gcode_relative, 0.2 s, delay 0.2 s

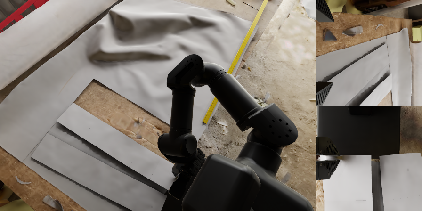R 143 -46 53, 0 14 -99, 100 4 0, 9. L 370 335 127, 78 -23 -59, -26 -97 3, 108. Camera 190 51 1034, 21 -31 -93, -84 -55 0

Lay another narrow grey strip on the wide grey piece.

T1 G91 G1 X-0.6 Y11.7 Z-0.4 A0.5 B-0.3 C0.5 S0.0
